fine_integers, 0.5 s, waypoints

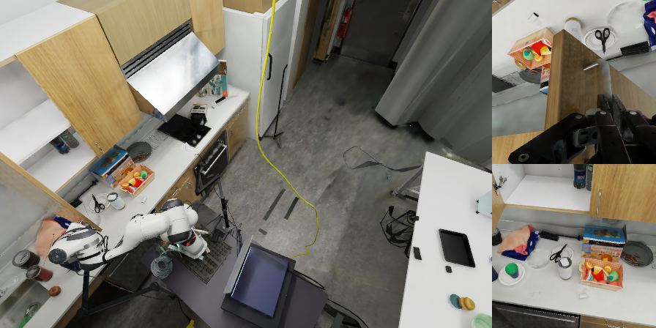R 300 355 587, 62 -30 -72, 43 90 0, 9. Camera -697 215 1871, 35 -47 -81, -80 -60 0
30048,35489,58706,5294,23245,-2198,912

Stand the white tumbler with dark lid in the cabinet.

25305,37021,58597,5238,23315,-2233,2740
